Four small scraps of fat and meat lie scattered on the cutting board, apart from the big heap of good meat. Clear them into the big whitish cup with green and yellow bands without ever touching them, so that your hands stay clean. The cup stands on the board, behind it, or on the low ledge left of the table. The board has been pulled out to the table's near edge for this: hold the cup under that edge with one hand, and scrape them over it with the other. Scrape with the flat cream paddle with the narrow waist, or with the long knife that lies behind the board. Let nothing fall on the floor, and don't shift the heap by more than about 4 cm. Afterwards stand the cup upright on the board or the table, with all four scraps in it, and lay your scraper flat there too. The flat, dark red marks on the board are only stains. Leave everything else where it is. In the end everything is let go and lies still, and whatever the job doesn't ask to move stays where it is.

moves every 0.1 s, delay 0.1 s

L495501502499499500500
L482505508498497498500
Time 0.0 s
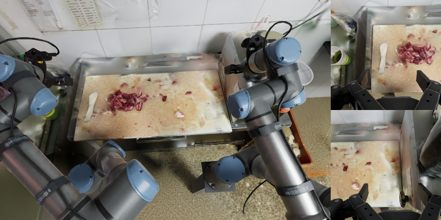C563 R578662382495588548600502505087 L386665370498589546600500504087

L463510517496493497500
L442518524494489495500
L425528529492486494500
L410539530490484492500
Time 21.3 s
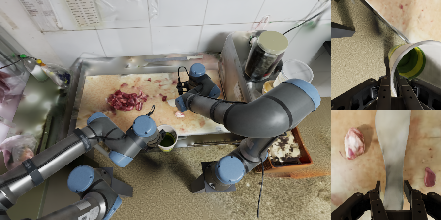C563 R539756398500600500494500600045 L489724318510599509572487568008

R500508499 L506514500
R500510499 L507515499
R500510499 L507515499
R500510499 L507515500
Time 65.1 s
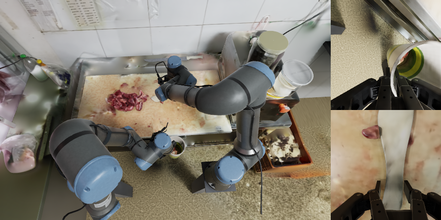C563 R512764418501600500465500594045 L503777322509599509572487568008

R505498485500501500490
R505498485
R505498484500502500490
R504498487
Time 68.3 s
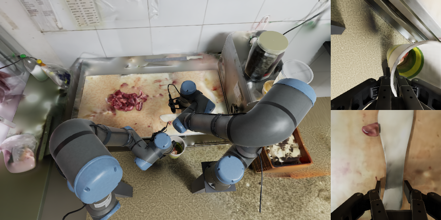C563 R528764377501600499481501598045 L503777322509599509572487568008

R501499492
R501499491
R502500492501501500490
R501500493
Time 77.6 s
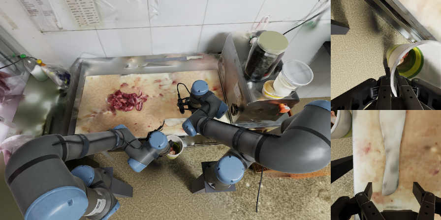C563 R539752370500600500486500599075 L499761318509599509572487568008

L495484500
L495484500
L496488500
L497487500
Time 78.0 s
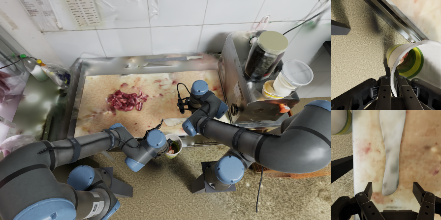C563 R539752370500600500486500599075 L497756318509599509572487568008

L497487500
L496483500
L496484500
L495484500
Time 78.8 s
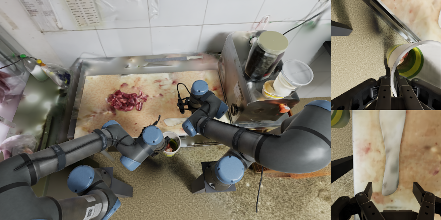C563 R539752370500600500486500599075 L494745318509599509572487568008

L497487499
L496483500
L496484500
L495484500
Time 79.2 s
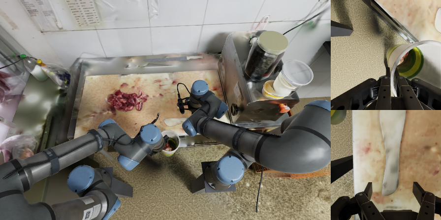C563 R539752370500600500486500599075 L492740318509599509572487568008

L495484500
L495483500
L497487500
L497487500
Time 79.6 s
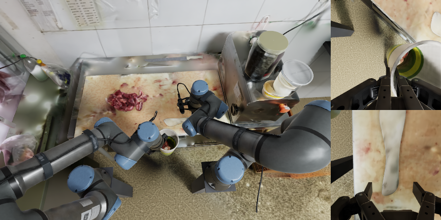C563 R539752370500600500486500599075 L490734318509599509572487568008

L496487500
L495484500
L495484499
L496483500
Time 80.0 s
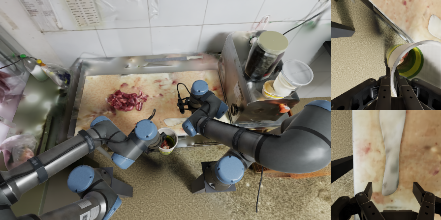C563 R539752370500600500486500599075 L489730317509599509572487568008

L496483500
L496484500
L496488500
L498493500
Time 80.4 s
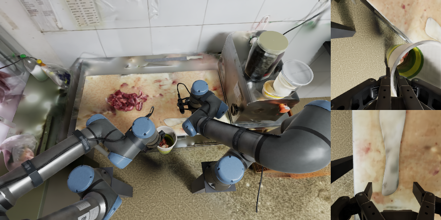C563 R539752370500600500486500599075 L487724317509599509572487568008

L500498500
hold
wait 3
L498499508
L492499530
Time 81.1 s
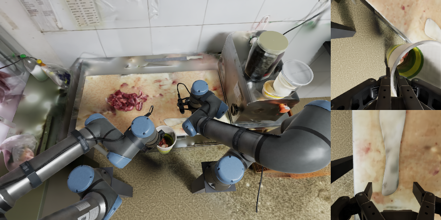C563 R539752370500600500486500599075 L487723318509599509572487568008

L481498557
L469498577
L460498581
L458499572
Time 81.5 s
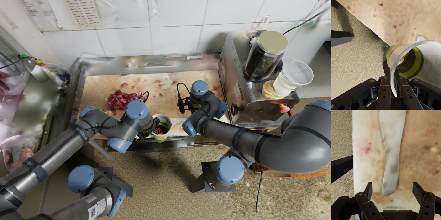C563 R539752370500600500486500599075 L480722337509599509572487568008

L468499549
L483500523
L495500506
hold
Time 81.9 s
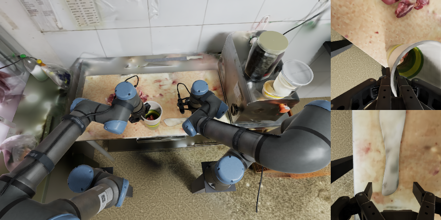C563 R539752370500600500486500599075 L469722353509599509572487568008

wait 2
L500503499
L500506499
L500508500
L500508500
L501508500
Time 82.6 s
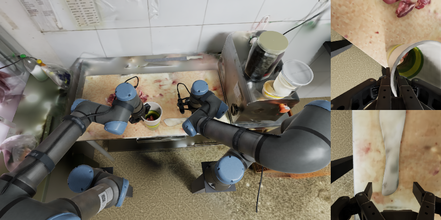C563 R539752370500600500486500599075 L469724353509599509572487568008

L501508499
L500505499500500500532
L500502499500500500532
L500500500500500500532
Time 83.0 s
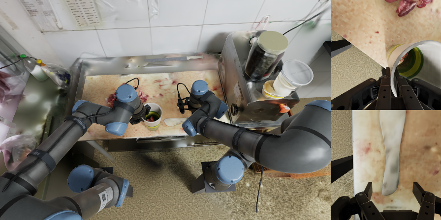C563 R539752370500600500486500599075 L469726353509599509572487568013

L500501500500500500522
L500500500500500500508
hold
hold
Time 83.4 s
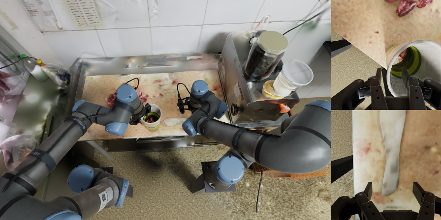C563 R539752370500600500486500599075 L469726353509599509572487568040

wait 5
L500494499
L499488499
L499484499
L498484499
L498484499
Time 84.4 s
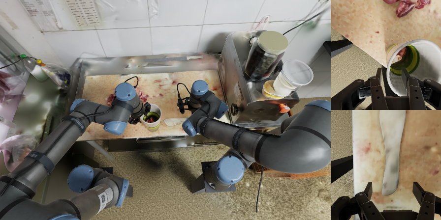C563 R539752370500600500486500599075 L469722353509599509572487568039

L498483499
L498483499
L498483498
L499488499
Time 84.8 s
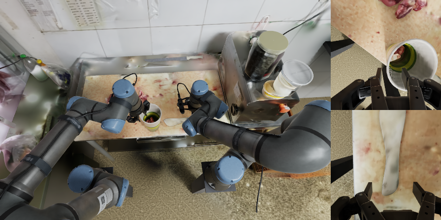C563 R539752370500600500486500599075 L468716352509599509572487568039

L500495499
hold
hold
hold
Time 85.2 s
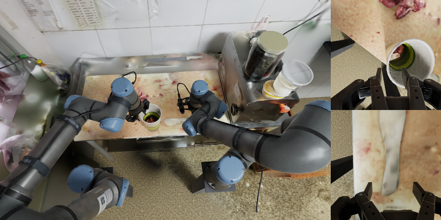C563 R539752370500600500486500599075 L468714352509599509572487568039

hold
hold
hold
hold
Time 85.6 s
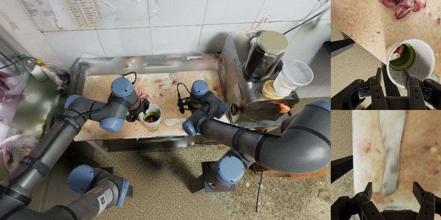C563 R539752370500600500486500599075 L468714352509599509572487568039

hold
hold
hold
hold
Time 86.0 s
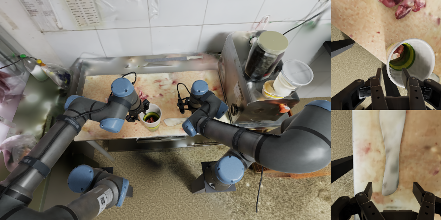C563 R539752370500600500486500599075 L468714352509599509572487568039

hold
hold
hold
hold
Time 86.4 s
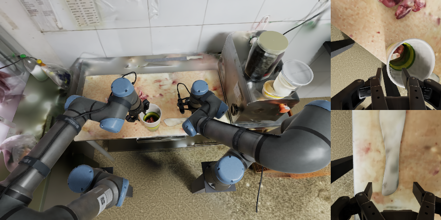C563 R539752370500600500486500599075 L468714352509599509572487568039

done
